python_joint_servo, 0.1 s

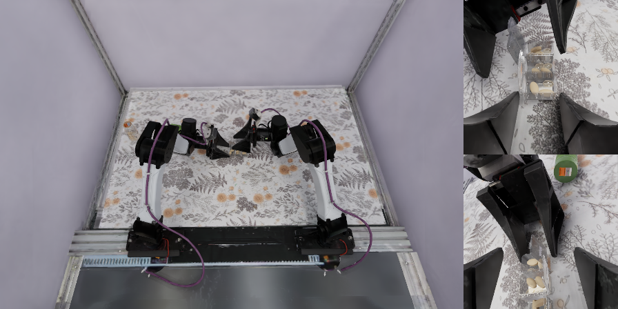R joints 20 138 68 67 -66 21, 402 11 58, 7 100 -2, 91 -8 -41, 86. L joints -14 135 65 37 79 33, 383 44 17, -9 -99 -10, -100 9 0, 49. Camera -196 25 966, 51 0 -86, -1 -100 -1
right.servo_j([0.341, 2.414, 1.187, 1.163, -1.153, 0.369])
right.gripper.move(0.086)
left.servo_j([-0.247, 2.361, 1.134, 0.644, 1.388, 0.568])
left.gripper.move(0.049)

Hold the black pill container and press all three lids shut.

right.servo_j([0.345, 2.389, 1.163, 1.170, -1.152, 0.372])
right.gripper.move(0.087)
left.gripper.move(0.034)
